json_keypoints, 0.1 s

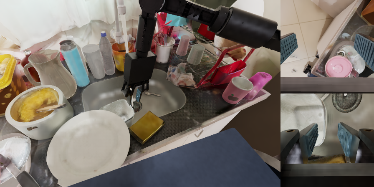R 441 -121 146, -2 14 -99, 21 -97 -14, 33. L 351 500 303, 30 1 -95, 62 -76 19, 84. Base. Head -19 47. Camera 102 -22 573, 63 -24 -74, -32 -95 3
{"right": {"points": [443.2, -137.8, 264.7, 435.2, -95.6, 149.6, 446.6, -146.9, 142.2]}, "left": {"points": [314.5, 499.0, 417.5, 383.1, 460.8, 312.9, 318.1, 540.2, 293.4]}, "base": [0.0, 0.0, 0.000], "head": [-0.329, 0.820]}

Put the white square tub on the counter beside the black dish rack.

{"right": {"points": [447.5, -127.7, 257.6, 438.8, -84.4, 142.6, 449.1, -138.1, 134.9]}, "left": {"points": [314.5, 499.0, 417.6, 383.2, 460.8, 313.0, 318.2, 540.2, 293.4]}, "base": [0.0, 0.0, 0.002]}
